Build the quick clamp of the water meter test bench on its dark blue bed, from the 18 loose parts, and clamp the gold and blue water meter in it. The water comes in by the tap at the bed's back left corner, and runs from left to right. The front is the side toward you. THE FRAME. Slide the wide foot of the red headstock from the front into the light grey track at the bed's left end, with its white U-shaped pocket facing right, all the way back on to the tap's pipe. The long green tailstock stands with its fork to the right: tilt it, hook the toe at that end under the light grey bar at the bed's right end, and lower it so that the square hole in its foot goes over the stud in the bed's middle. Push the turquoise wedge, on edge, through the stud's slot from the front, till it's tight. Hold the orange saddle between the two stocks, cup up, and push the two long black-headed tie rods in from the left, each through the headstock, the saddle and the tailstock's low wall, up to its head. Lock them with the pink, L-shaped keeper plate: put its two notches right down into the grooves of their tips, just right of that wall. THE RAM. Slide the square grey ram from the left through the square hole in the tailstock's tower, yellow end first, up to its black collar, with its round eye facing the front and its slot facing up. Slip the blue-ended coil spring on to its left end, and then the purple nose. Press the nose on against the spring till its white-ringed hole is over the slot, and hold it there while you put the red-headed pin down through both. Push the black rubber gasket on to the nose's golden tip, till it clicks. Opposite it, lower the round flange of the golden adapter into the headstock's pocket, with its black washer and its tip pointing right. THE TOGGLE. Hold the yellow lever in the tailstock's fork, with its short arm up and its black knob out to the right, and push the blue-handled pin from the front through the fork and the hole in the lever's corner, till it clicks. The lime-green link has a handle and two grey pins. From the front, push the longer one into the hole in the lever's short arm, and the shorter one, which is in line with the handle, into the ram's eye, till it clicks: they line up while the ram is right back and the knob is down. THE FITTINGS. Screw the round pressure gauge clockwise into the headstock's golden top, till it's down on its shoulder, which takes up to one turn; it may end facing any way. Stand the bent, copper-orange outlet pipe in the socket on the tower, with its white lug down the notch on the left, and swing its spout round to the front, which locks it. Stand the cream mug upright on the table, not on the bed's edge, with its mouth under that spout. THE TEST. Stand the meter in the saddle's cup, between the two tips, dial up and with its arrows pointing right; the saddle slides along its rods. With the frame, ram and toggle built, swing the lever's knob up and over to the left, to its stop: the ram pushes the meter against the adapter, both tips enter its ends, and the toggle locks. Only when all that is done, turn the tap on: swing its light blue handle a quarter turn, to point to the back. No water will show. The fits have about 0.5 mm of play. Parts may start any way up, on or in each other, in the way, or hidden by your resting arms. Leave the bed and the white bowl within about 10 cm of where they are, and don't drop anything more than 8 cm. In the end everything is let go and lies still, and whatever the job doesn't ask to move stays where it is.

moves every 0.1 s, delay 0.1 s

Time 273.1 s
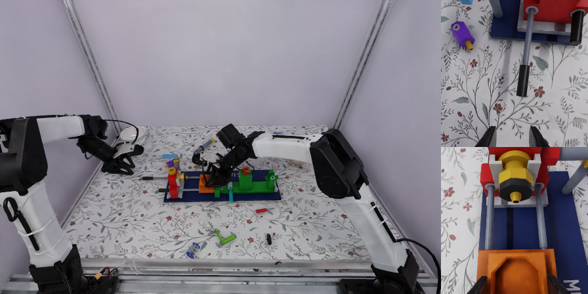C539 R485646380433574501499498600050 L415641388552585513514507401029

L498498499507495470500
L498498499507495469500
L499500498506495470500
L500501497504495470500
L501504497503496472500
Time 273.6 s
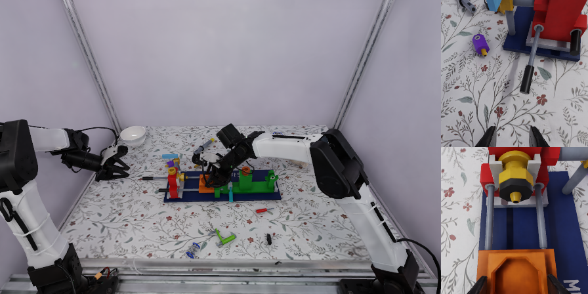C539 R485646380433574501499498600050 L411642387572564525526509404029

L502505497502496474500
L502503497501497477471
L501502498501497479471
L500503499500497482485
L499506499499496483500
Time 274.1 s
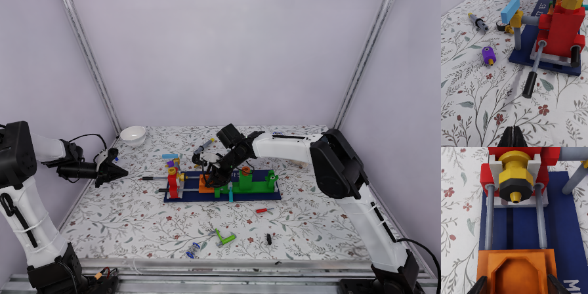C539 R485646380433574501499498600050 L410643387583546532533507406000

L503509500498497486500
L508512502498497488500
L514514503497498490500
L517514503497499491500
L518513504497500492500
